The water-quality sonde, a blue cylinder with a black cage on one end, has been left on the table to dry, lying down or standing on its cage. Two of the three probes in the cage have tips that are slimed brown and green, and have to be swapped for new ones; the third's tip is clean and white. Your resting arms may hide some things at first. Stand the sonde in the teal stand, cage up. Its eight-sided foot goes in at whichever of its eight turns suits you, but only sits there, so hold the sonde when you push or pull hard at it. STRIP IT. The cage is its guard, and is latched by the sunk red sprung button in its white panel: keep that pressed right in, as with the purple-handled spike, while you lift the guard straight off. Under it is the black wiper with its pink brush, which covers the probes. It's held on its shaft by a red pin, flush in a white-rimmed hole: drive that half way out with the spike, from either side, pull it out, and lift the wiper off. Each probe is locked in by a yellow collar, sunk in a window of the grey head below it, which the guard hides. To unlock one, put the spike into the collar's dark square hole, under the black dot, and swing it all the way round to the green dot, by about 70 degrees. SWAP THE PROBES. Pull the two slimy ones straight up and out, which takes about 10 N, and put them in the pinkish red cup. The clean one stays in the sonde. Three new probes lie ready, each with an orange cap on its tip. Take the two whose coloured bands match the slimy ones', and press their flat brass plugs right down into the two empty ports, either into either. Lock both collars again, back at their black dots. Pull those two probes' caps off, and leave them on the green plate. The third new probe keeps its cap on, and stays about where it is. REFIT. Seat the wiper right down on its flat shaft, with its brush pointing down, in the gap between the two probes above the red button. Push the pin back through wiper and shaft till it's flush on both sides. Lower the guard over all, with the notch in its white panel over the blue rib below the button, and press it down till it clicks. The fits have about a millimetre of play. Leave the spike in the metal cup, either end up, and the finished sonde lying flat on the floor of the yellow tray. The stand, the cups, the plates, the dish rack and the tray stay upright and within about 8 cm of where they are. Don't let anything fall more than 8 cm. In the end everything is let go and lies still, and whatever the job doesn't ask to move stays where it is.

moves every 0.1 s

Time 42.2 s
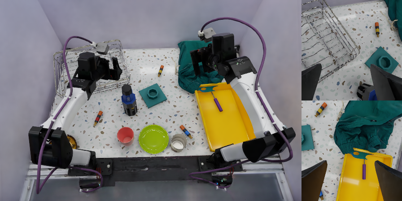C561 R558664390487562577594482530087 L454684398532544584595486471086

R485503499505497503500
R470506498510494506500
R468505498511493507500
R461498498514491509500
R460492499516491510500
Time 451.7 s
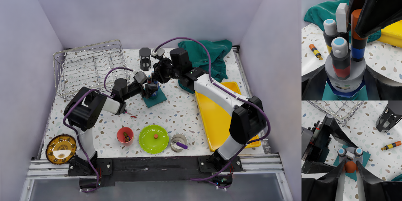C561 R503688392431551552560499580019 L505710395584504554554499416060

R500501499500500499482 L500499500501501500460
R500495500501500500490 L499505499499501501490
R499489501502500501490 L498512497496501502490
R498482502503500502490 L498516496495501503490
R498477504504500503490 L499519495494501504490
R498476504504500503490 L499520494493501504490
R498476504504500503490 L498519495494501503490
R497477504504500503490 L498518496494500503490
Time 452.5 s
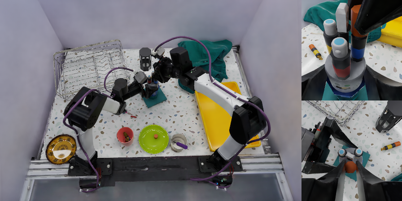C561 R503687393431551552560499580019 L505710395584504554554499416060

R500478501503500502490 L498514496495501503490
R502480499 L499511497497501502490
R503479498502500501490 L499508498
R504479497501500501490 L500506498499501501490
R506478495500500500490 L500503498
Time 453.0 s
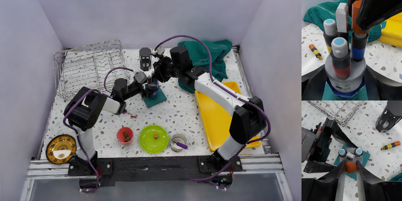C561 R503686392431551552560499580019 L505710395584504554554499416060

R507478494 L500499499501501500490
R507481493
R507483494
R505483496
R504484498
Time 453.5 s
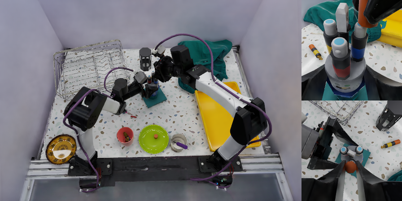C561 R504685391432553551560499580019 L505710395584504554554499416060

R504484498
R504484499
R504484499
R503488500
R502494501
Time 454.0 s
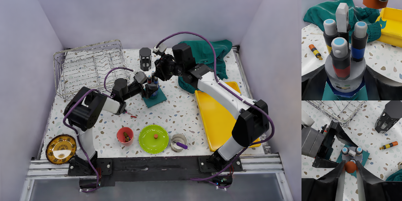C561 R505680390431550552559499580019 L505710395584504554554500416060

R502501501
R501505501
R501504501
R500504501
R500504501
R500504501
R500504501
R500504501
R500504501
R500504501
R500503501
R500503501
R500503501
R500503501
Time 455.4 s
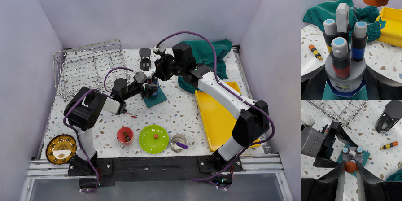C561 R505680390431551551559499581019 L505710394585504553553500415060

R500502501
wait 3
R510502489499499499490
R520503478498499498490
R528504468498498497490
R519508460497496496490
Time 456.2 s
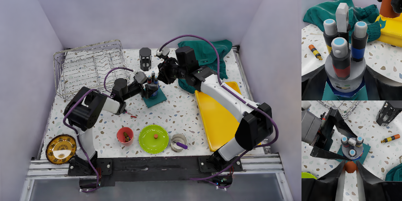C561 R510683386432554550559499581019 L505710394585504553553500415060

R505513458496494496490
R495523460494494495490
R489534458492493493490
R487536456492492492490
R489530459494494492490
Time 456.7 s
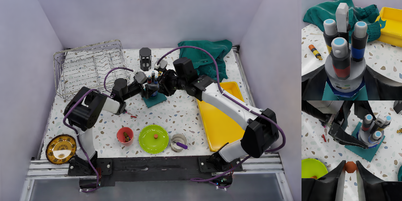C561 R508692373432561541552501585019 L505710394585504553553500415060

R490527460495494492490
R490526461496495492490
R491527462496495492490
R492529461496495491490
R492529462496495491490
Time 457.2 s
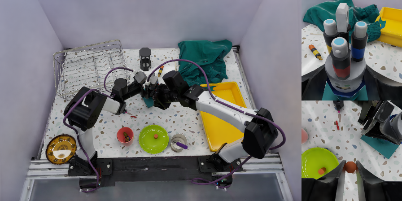C561 R503702360435569531543501590019 L505710394585504553553500415060

R492529463496496491490
R491531463496496491490
R491534463496496490490
R491536463496496490490
R490536464497496490490
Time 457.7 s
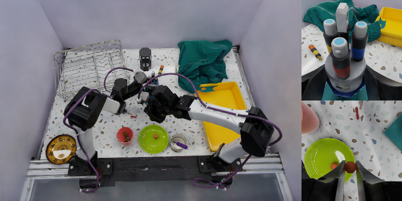C561 R499713346440577522533500594019 L505710394585504553553500415060

R488534465498496491490
R487531467499496492490
R487531470499497494490
R488529474500497495490
R490526479500498496490
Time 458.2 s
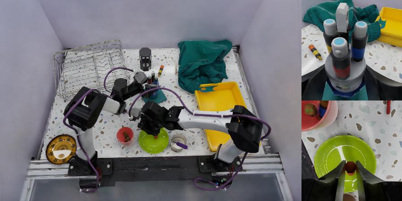C561 R494725334446583514524499597019 L505709394585504553553500415060

R491520484
R496517489501500498490
R500516492
R503516494500501498490
R503515494
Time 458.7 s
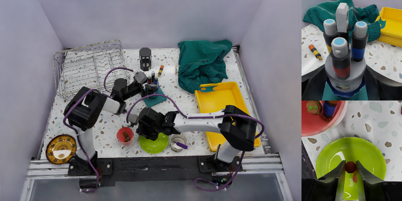C561 R493731331448584513522499598019 L505709394585504553553500415060

R503513494
R503512494500501498490
R503513494
R503512494
R503510494
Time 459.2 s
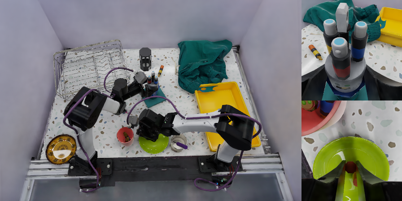C561 R494734330449585513522499598019 L505709394585504553553500415060

R503507494
R501504495
R501504495
R502504495
R502504495
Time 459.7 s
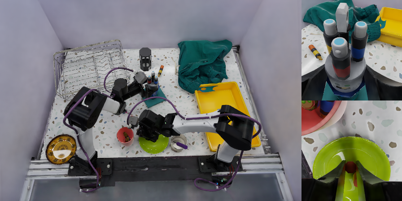C561 R494734330449585513522498598019 L505709394585504553553500415060

R502504495
R502503497
R501502499
hold
hold
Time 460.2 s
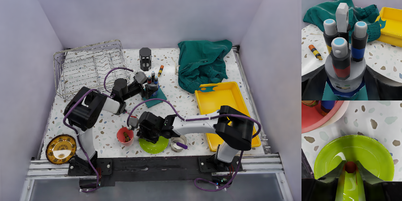C561 R494735329450585514523498597019 L505709394585504553553500415060

hold
hold
R500500500499500500523 L500500500500500500527
R500500500499500500523 L500500501500500500527
R500500500499500500522 L500499500500500500525
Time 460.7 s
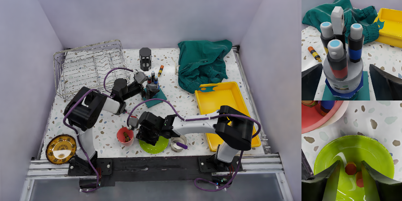C561 R494736329450585514523498597039 L505709394586502552552501414084

L499503502
L498504503498497501500
L498504503498497501500
L497504504498497501500
R504485502500501499500 L486503494497499502500
R507471503500501497500 L475502484496500503500
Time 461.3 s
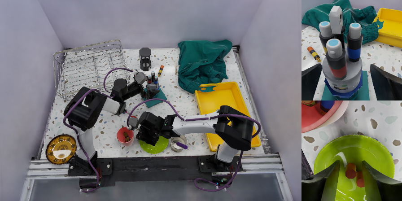C561 R495736329451586513523498597040 L504710393586504552552500414086

R507466503500501497500 L474500480497501503500
R502457511506505504500 L470496482498501505500
R501456517512507510500 L471503482496502508500
R506459521516510513500 L469515478493504514500
R510462523517512514500 L468521476491505518500
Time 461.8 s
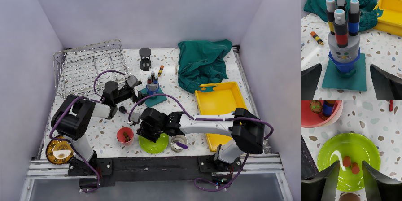C561 R496723332446581522528493596040 L493710386584513553553500415086

R512465525518514515500 L469524474489507521500
R512465526518515516500 L469529471487509522500
R512463527519516517500 L468531468485512522500
R513461527519517518500 L468528467485514521500
R513460527518517519500 L468521467486517517472
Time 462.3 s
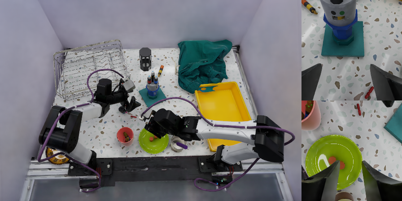C561 R501715337439567542542482589040 L482718379581538545548500412086

R514459526518518519500 L468515466486520513472
R514459526517518520500 L465513466485521508479
R515459526517519520500 L464513466484521504500
R516459525516519521500 L466513471485518499500
R517459524515519521500 L469515475484515496500
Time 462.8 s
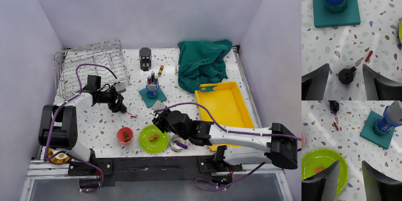C561 R507704344438546563561478576040 L466724372580555526535494406058

R517458524514519522500 L482509484489510495500
R518458524514519522500 L494500495494505495500
R519459524513519523500 L504493497498503494500
R519461522512519522500 L506490499499502494500
R516467518509516518500 L507490499499503494500
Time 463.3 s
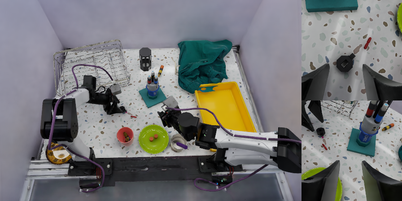C561 R511694350443523579577484561040 L460728370580557517531486406058

R515469516508514517500 L506490499499502494500
R515473514507513515500 L506490499499502494500
R515477513506512514500 L506490499499502494500
R514479512505511512500 L506491499499502495500
R513482510505509510500 L504494499499502496500
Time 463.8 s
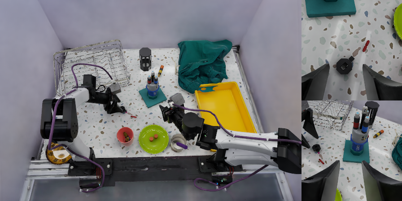C561 R514687355451509587586492550040 L462726370583554517529485405058

R513485509504508509500 L502498498
R513488509504508508500 L501500498
R514488510503508508500 L499502499
R513489509503508508500 L499502500
R510491507502506506500 L498501501
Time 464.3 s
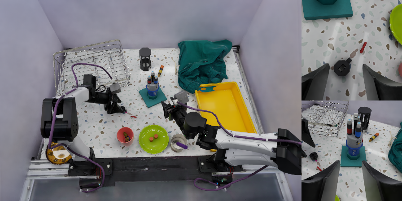C561 R517684357456504590590497544040 L462726369584552515527483405058

R508494504502505505500 L498501502
R507495503501504503500 L499501502
R506496503501503503500 L499501501
R505497503501503502500
R505497502501502502500
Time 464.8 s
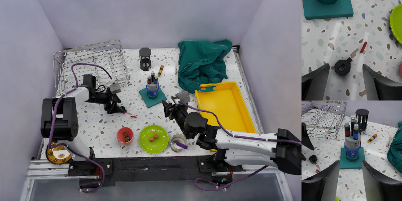C561 R518683358458502591591499542040 L462726369584552515527483405058

R504498502
R502498501
hold
hold
hold
L500508506502499501500
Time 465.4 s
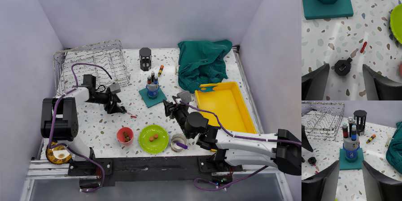C561 R519683358459501591591500541040 L462726370584552515527484405058

L500514509504499502500
L500519512505498502500
L500518507502498502500
L500518499
L501517494497499502500
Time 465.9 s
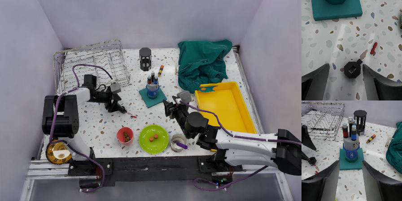C561 R519683358459501591591500541040 L462729374584551519528489405058

L501518491496500502500
L502519489495500502500
L501519489494500501500
L502518488495500501500
L501517489495500501500
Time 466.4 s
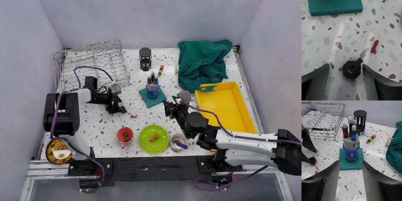C561 R519683358459501591591500541040 L462732373584552518528487405058

L502514489496500501500
L502511490496500501500
L502509491497500501500
L501508491496500501500
L501508491496499501500
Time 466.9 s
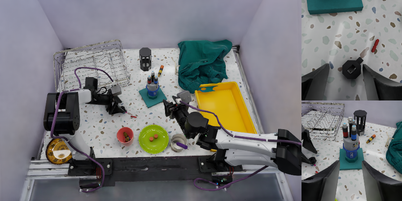C561 R519683358459501591591500541040 L462734373584552518528487405058

L501508491496500501500
L501508491496500501500
L501505495
L501503497
L501501498
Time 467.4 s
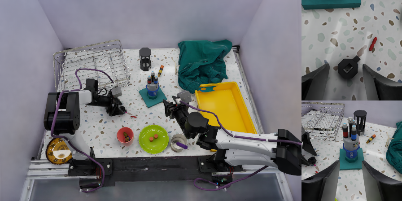C561 R519683358459501591591500541040 L462736371583553516529484405058

hold
hold
hold
L500500499500500500460
L500500499500500500460
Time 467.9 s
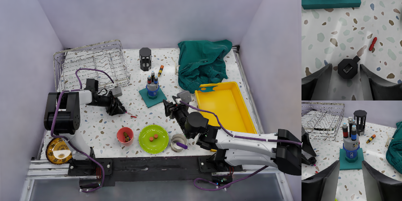C561 R519683358459501591591500541040 L462736371583553516529484405041

L500500499500500500460
L500500499500500500467
L500500499500500500467
L500500499500500500467
L499485494495498502490
L498470488489496503490
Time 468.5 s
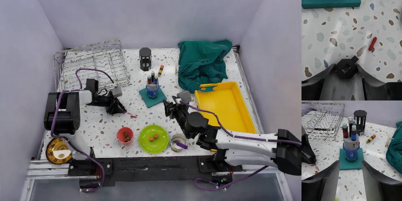C561 R519683358459501591591500541040 L462736370583554515529482406034

L501451496487492510490
L504433511490488515490
L508423524494487518490
L509424523493486520490
L508432521492485519490
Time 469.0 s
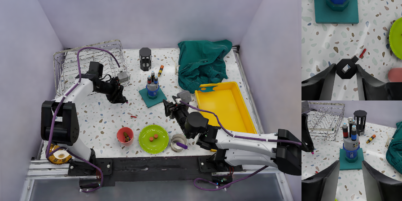C561 R519683358459501591591500541040 L466712375571568517541480411034

L509437521493484519490
L511445522496480516490
L512452524498477514490
L514457522500474513490
L515456524503472512490
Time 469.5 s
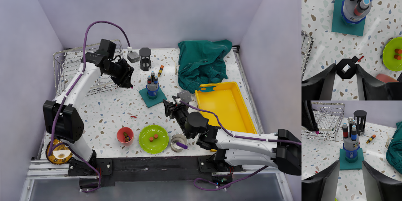C561 R519683358459501591591500541040 L474692383555579528560486421034

L519454526506471510490
L521454526508471509490
L524456528510471506490
L526459529512471503490
L525467526514472498490
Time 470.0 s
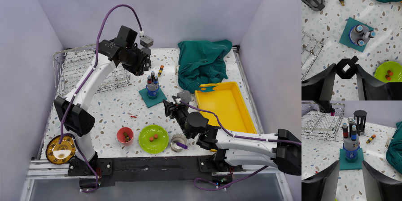C561 R519683358459501591591500541040 L487678391538580546579498439034

L524471524516473495490
L514477520514479494490
L517478520516479492490
L518481519516480491490
L516483517515482492490
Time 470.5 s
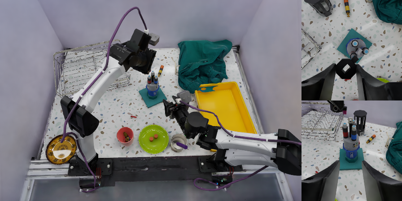C561 R519683358459501591591500541040 L495677392528576559590501456034

L516481511514487492490
L511477511513489493490
L507479509512491494490
L507477507511493494490
L507479506510494494490
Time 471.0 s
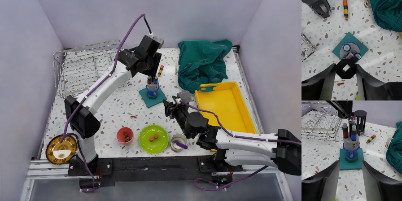C561 R519683358459501591591500541040 L500680391524573563593501463034

L506477506510495494490
L506477506510495494490
L505477506510495495490
L503476507510496495490
L501475509510496495490
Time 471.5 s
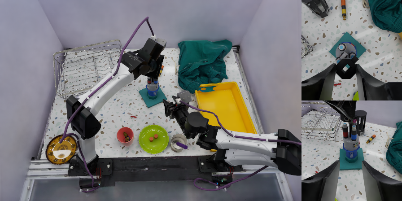C561 R519683358459501591591500541040 L502681390523573564593501464034

L499475510509496495490
L499474510509496495490
L499474510509496495490
L499475508509497495490
L500477506507498495490
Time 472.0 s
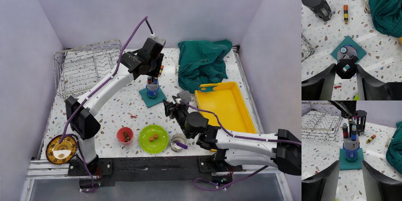C561 R519683358459501591591500541040 L502677392523569569594501467034

L500483504505499496490
L500493502
L501501502
L501505501
L500505501
L501505500
L501505500
L501504500
L501505500
L501504500
L501504500
L501504500
L501504500
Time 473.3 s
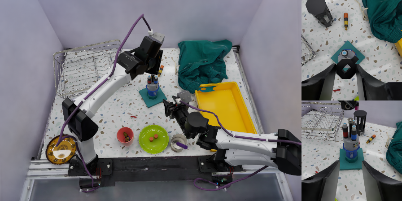C561 R519683358459501591591500541040 L502673393524565572595500468034

L501504499
L501503499
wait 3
L500505504499498500490
L500509507499497500490
L501512509499496500490
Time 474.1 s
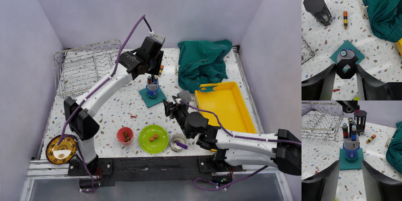C561 R519683358459501591591500541040 L503675393524566571595500468034

L501510509499496500490
L500504508501497499490
L499502507501497499490
L497501506502498499490
L497504505
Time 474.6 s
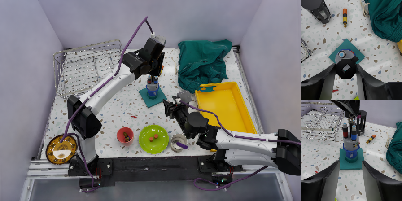C561 R519683358459501591591500541040 L504679394523568569595500469034

L496507505501498500490
L495508503
L495504503
L495503503
L495502503
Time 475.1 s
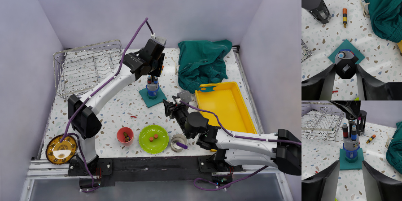C561 R519683358459501591591500541040 L504680394523568569595500469034

L495502503
L495502503
L495501503
L495498503
L496498501
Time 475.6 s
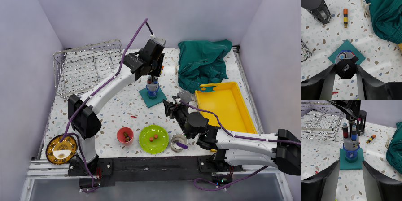C561 R519683358459501591591500541040 L504681395522568570595499470034

L496498500
L497498499
L497498498
L497498498
L497498498
L498498498
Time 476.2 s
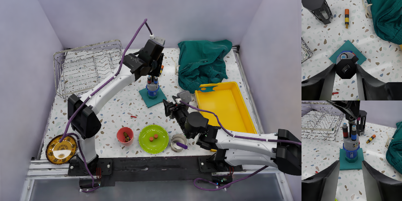C561 R519683358459501591591500541040 L503682395521568570596500471034

L499497498
L500497498
L500497498
L501498499
L501499499
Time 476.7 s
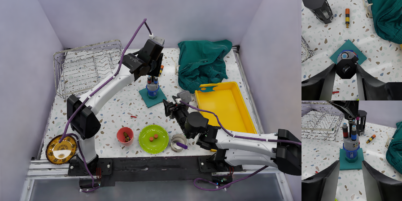C561 R519683358459501591591500541040 L502681395521568570596500471034

L502499500
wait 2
L502499500
L502499500
L502499500
L502499501
L501498502
L501498502
L501498501
L501498501
L501498502
L501498501
L501499501
hold
L501502501
L501502501
hold
L501502501
L501502501
L501502501
L501502500
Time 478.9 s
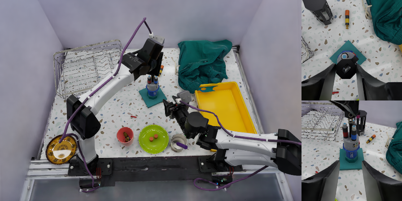C561 R519683358459501591591500541040 L503680395522567571596500471034

L500503500
L500504500
L500504500
L500504500
L500504500
L500503500
L500503500
L500503500
L500502500
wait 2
L500502501
L500504502
L500506501
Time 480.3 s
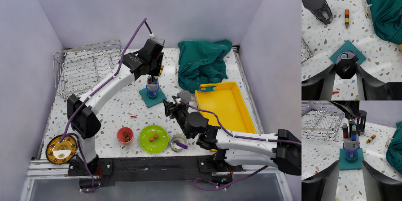C561 R519683358459501591591500541040 L503681395522568570596500471034

L500507501
L499509501
L499510500
L499507501
L499502500
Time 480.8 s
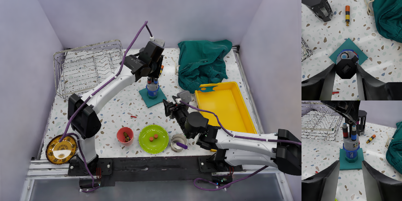C561 R519683358459501591591500541040 L502685395521569569596501471034

L500497501
L500496500
L500495500
L499495500
L499495500
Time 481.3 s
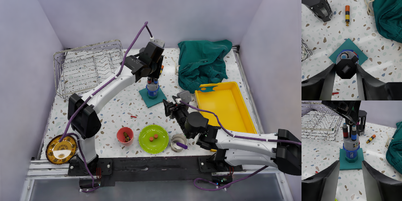C561 R519683358459501591591500541040 L503686395521569569596501471034

L499494500
L499492500
L499492499
L500493500
L500495500
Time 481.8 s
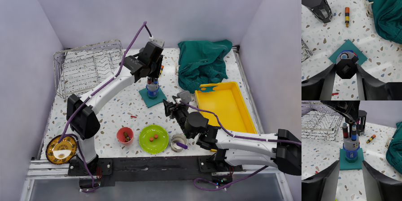C561 R519683358459501591591500541040 L503684395522568570596500471034

hold
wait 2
L499507499
L498514498498500502490
L496521495496501504490
L495523493494501505490
